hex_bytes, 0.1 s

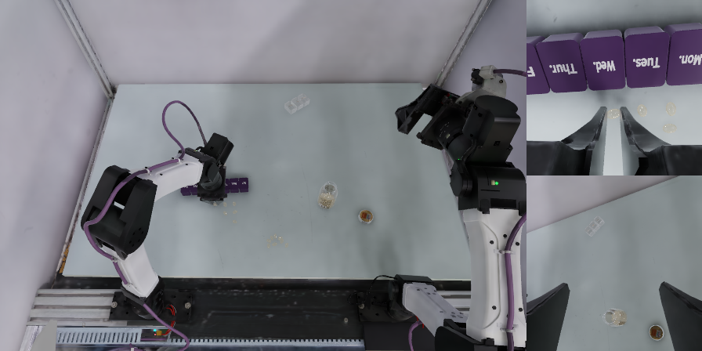R 311 581 478, -4 32 95, 92 37 -8, 85. L -151 941 475, -1 96 29, 100 1 -2, 12. Camera 963, -1 86 51, 100 1 0

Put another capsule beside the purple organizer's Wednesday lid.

800800800800800800000800800800800800800B79
